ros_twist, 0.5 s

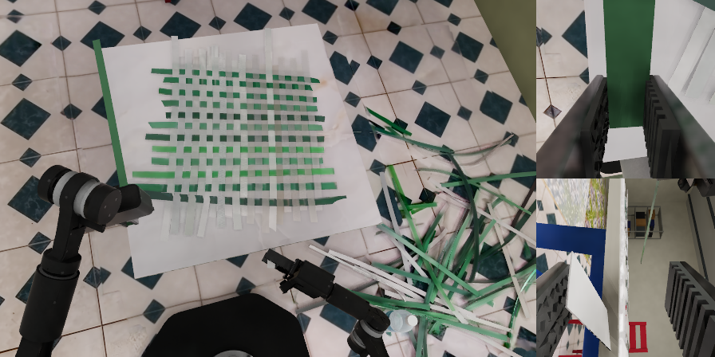R 300 -139 -1, 69 72 0, 0 0 100, 43. L 442 143 73, 1 -20 -98, 0 -98 20, 16. Camera 190 33 969, 29 -21 -93, -26 -96 14

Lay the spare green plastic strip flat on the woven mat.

right_twist: {linear: {x: -0.059, y: -0.058, z: -0.002}, angular: {x: 0.02, y: 0.01, z: 0.00}}
right_gripper: {position: 0.043}
left_twist: {linear: {x: -0.042, y: -0.232, z: -0.002}, angular: {x: -0.15, y: 0.00, z: -0.06}}
left_gripper: {position: 0.000}
